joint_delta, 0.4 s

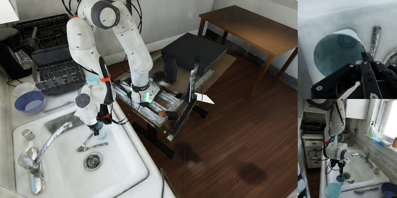R joints -29 20 20 -151 -50 161 68, 376 -19 -63, -6 -12 -99, 47 87 -13, 3. Camera 596 597 864, -51 -44 -74, -66 75 0

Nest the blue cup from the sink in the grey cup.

R405303663444856408274497
